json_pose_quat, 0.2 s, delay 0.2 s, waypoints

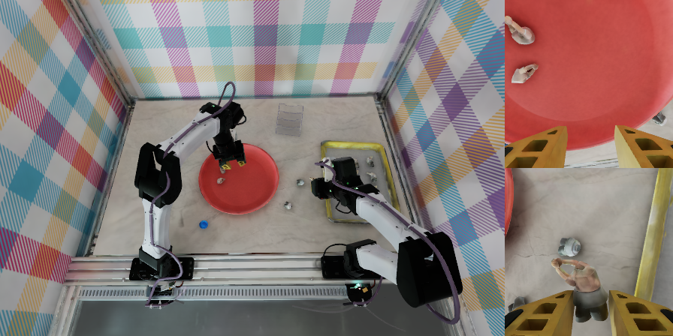R 264 -220 79, 54 26 -80, 19 -96 -19, 23. L 330 73 117, -11 -20 -97, 13 -97 19, 33. Camera -168 -3 946, 50 2 -86, -1 -100 -2
{"right": {"position": [0.264, -0.220, 0.079], "rotation": [0.119, -0.947, -0.066, -0.292], "gripper": 0.023}, "left": {"position": [0.330, 0.073, 0.117], "rotation": [0.098, 0.991, 0.059, -0.063], "gripper": 0.033}}

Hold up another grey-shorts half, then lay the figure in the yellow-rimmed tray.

{"right": {"position": [0.259, -0.319, 0.037], "rotation": [-0.010, -0.983, 0.083, -0.161], "gripper": 0.000}, "left": {"position": [0.378, 0.120, 0.067], "rotation": [0.032, 0.951, 0.308, 0.025]}}
